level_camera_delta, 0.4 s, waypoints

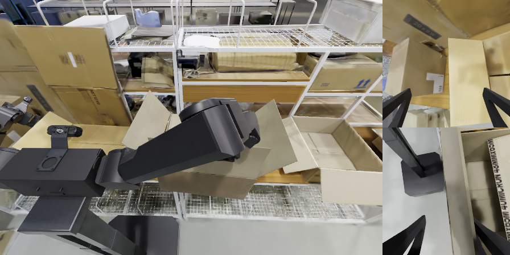R 108 553 399, -54 83 12, 23 0 97, 57. L -900 577 672, -42 60 68, 78 63 -7, 99. Camera 1014, -1 71 70, 100 1 0

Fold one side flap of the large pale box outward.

R490510440515509498501 L500500500501501500501
